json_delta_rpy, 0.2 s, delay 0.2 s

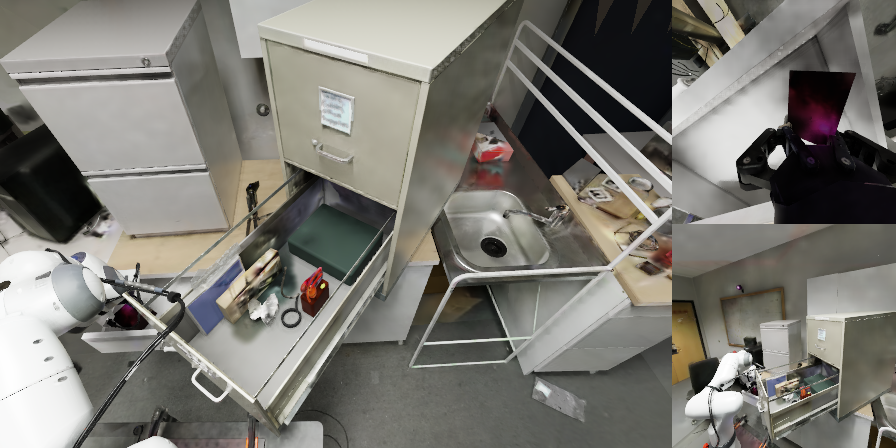R 565 356 -77, 11 -8 -99, 50 87 -1, 48. Camera 8 -340 1006, 66 1 -75, 0 -100 0

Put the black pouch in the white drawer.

{"arm": {"position": {"x": 0.4, "y": -0.2, "z": 0.1}, "rotation": {"roll": -0.1, "pitch": 0.0, "yaw": 0.0}, "grip": 0.80}}
